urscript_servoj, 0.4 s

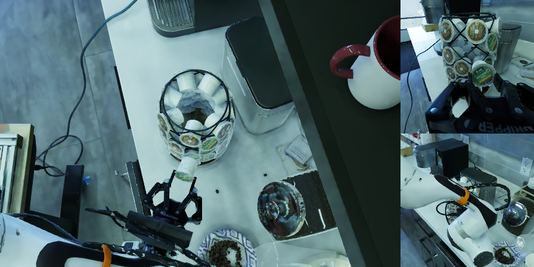R joints -11 18 -5 -123 82 102 42, 589 81 177, 28 92 -27, 95 -31 -5, 47. Camera 628 -86 1157, 0 27 -96, 100 0 0
servoj([-0.1930, 0.3099, -0.0914, -2.1448, 1.4296, 1.7796, 0.7255])
rq_move(120)

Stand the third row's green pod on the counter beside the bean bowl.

servoj([-0.1302, 0.1085, -0.1073, -2.2382, 1.2258, 2.0822, 1.0758])
rq_move(148)
